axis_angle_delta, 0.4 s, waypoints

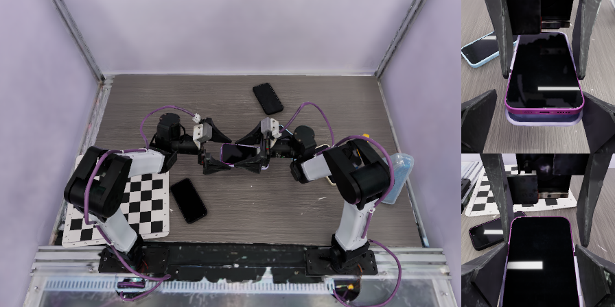R 291 -7 147, 1 100 5, 100 -1 -1, 75. L 298 27 136, 0 -99 -12, -100 0 0, 89. Camera -175 -8 956, 50 3 -87, 1 -100 -2

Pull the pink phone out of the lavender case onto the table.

right position: 0.0 0.1 -0.4; rotation: -0.08 0.95 0.31 0.6; gripper: 3.5
left position: -0.4 0.3 0.7; rotation: 1.00 0.09 -0.01 20.4; gripper: 8.9
